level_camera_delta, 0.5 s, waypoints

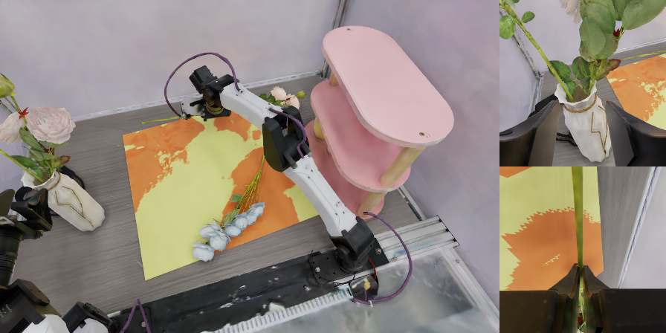R -93 684 718, -13 82 56, -15 -57 81, 3. L -433 453 252, -14 -10 98, 97 19 16, 49. Camera 736, 0 82 57, 100 0 0

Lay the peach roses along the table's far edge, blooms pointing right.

R497507547514481502497 L500500500500500500501
